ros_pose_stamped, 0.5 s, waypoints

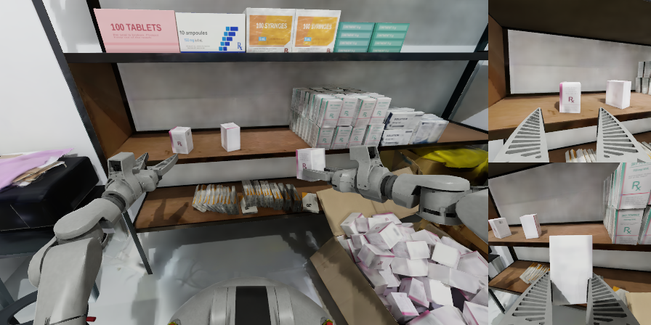R 453 -227 25, 85 39 -35, 38 -92 -11, 65. L 490 309 62, 99 -12 -1, -12 -99 2, 99. Base. Camera -124 25 387, 87 -1 -49, -1 -100 0
right_pose: {position: {x: 0.4532, y: -0.2273, z: 0.0248}, orientation: {x: -0.812, y: -0.129, z: -0.549, w: 0.152}}
right_gripper: {position: 0.0647}
left_pose: {position: {x: 0.4904, y: 0.3091, z: 0.0625}, orientation: {x: 0.708, y: -0.036, z: 0.703, w: 0.049}}
left_gripper: {position: 0.0992}
base: {forward: 0.0000, left: 0.0000, turn_left: 0.000}

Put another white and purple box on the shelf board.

right_pose: {position: {x: 0.5928, y: -0.0905, z: 0.0667}, orientation: {x: -0.699, y: -0.138, z: -0.683, w: 0.162}}
right_gripper: {position: 0.0620}
left_pose: {position: {x: 0.4903, y: 0.3091, z: 0.0625}, orientation: {x: 0.709, y: -0.037, z: 0.703, w: 0.048}}
left_gripper: {position: 0.1007}
base: {forward: -0.0001, left: -0.0001, turn_left: 0.000}
